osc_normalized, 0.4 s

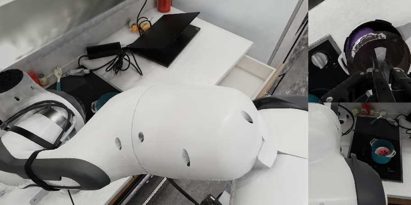R 617 171 126, 1 4 -100, 49 87 4, 12. Camera 232 193 767, 39 -46 -80, -76 -65 0

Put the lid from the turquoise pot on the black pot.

[-0.008, 0.020, -0.002, -0.009, 0.000, 0.006, 0.99]
